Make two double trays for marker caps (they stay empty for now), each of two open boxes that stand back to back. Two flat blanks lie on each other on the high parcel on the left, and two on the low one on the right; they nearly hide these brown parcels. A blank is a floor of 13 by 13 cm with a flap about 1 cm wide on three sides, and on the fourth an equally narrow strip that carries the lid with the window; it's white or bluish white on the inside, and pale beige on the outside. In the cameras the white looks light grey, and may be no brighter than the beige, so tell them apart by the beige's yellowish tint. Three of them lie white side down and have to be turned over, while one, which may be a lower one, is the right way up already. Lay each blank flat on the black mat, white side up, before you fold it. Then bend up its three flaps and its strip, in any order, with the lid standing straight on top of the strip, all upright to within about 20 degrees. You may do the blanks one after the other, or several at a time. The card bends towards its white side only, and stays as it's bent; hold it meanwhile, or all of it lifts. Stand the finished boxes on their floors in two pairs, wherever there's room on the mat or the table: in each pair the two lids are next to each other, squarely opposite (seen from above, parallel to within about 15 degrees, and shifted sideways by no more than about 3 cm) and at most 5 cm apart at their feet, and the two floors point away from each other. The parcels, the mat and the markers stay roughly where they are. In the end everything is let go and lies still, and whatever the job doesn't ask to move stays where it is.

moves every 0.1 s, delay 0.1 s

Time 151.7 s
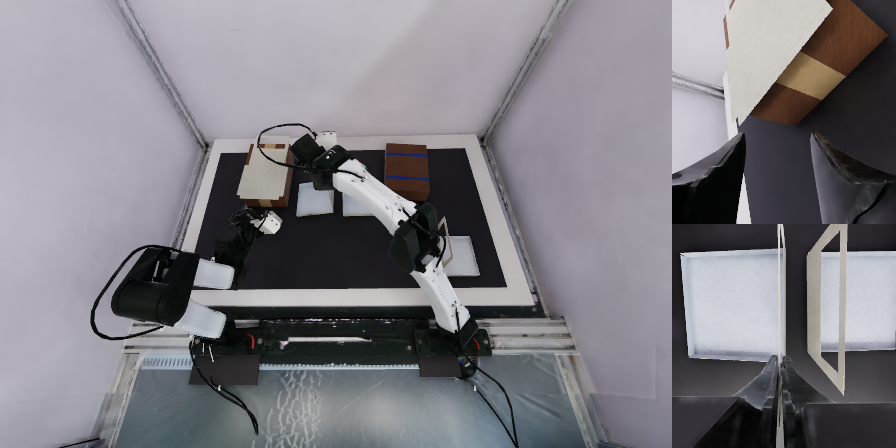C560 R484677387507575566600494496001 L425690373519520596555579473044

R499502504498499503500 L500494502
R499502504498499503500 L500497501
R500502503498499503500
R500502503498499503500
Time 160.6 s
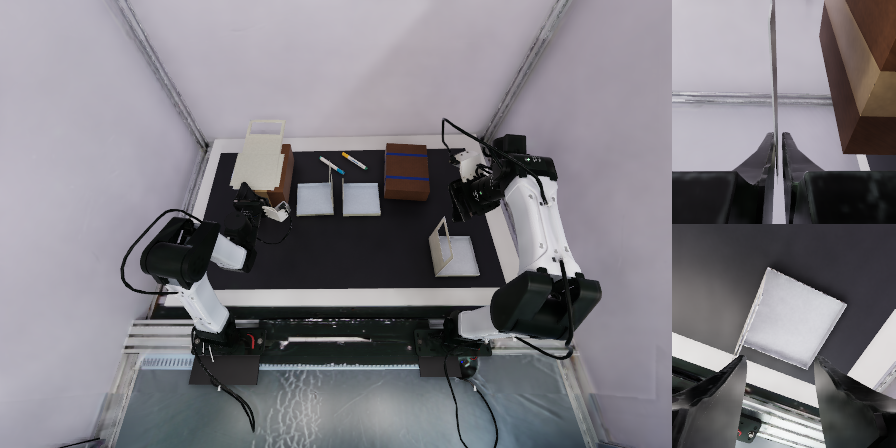C560 R575666350485592537592499539048 L425676388508499600500600501001

L500502499
L500502500
hold
hold
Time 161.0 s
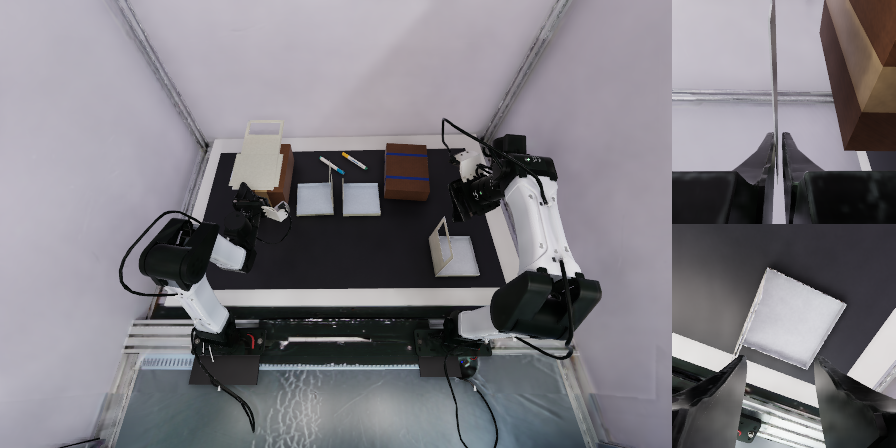C560 R575666350485592537592499539048 L424676387507499600499600501001

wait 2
L503502498499503493499
L505503496497505487499
L507499490494508475499
L510493485493512465499
L514486477490515454499
L517486472487518448499
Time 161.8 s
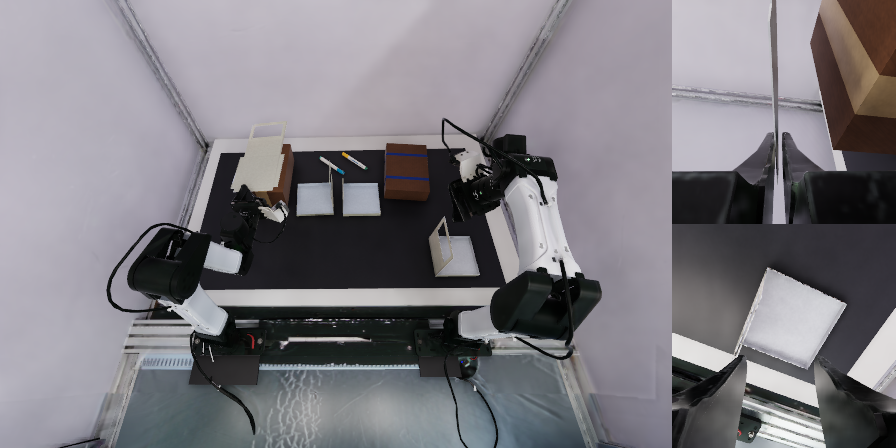C560 R575666350485592537592499539048 L425673384513500599520598497001

L519490468481521445499
L522495466477524445499
L526499465473528446499
L529501464470531448499
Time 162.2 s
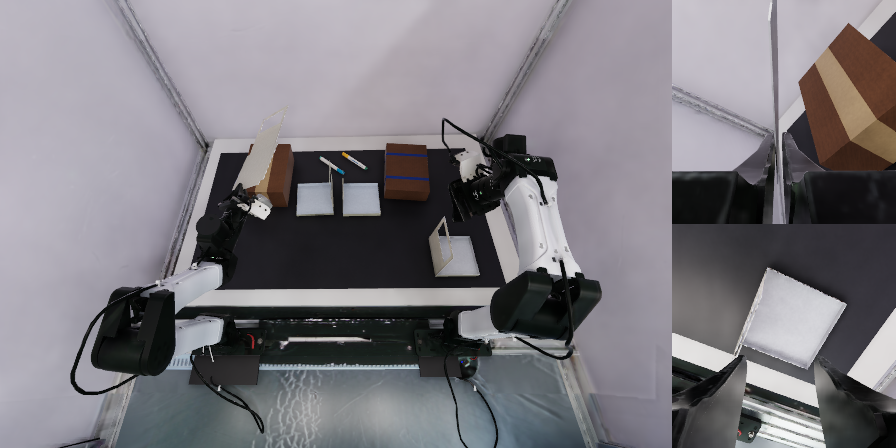C560 R575666350485592537592499539048 L426660374528495596562578486001

L529497465470533449499
L529486465472533450499
L526476466474533451499
L524471465476532452499
